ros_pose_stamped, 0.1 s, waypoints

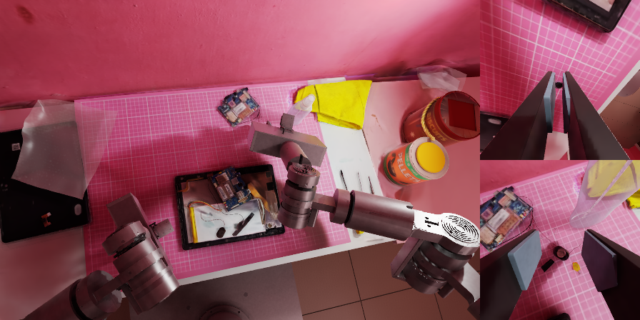R 535 -180 41, 54 -20 -82, -36 -93 0, 44. L 333 151 43, 0 1 -100, -94 -34 0, 7. Camera 317 78 743, 21 -21 -95, -18 -97 17
right_pose: {position: {x: 0.5354, y: -0.1802, z: 0.0414}, orientation: {x: 0.937, y: -0.175, z: 0.298, w: 0.053}}
right_gripper: {position: 0.0438}
left_pose: {position: {x: 0.3327, y: 0.1508, z: 0.0428}, orientation: {x: -0.818, y: 0.576, z: 0.002, w: 0.002}}
left_gripper: {position: 0.0067}

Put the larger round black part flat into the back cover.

right_pose: {position: {x: 0.5353, y: -0.1803, z: 0.0414}, orientation: {x: 0.938, y: -0.174, z: 0.296, w: 0.054}}
left_pose: {position: {x: 0.3328, y: 0.1535, z: 0.0515}, orientation: {x: -0.816, y: 0.578, z: 0.003, w: 0.000}}
left_gripper: {position: 0.0043}
